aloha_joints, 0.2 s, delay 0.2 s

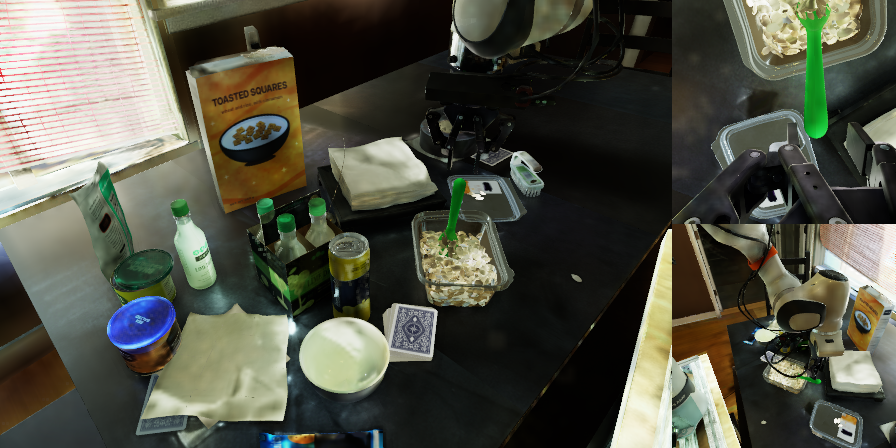R joints -11 7 -9 -146 1 152 55, 431 -160 148, 0 0 -100, 96 27 0, 40. Camera 206 496 533, 49 -63 -60, -81 -58 -5
[-0.200, 0.124, -0.155, -2.540, 0.009, 2.658, 0.951, 0.46]

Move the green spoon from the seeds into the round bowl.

[-0.201, 0.139, -0.154, -2.530, 0.021, 2.663, 0.942, 0.45]
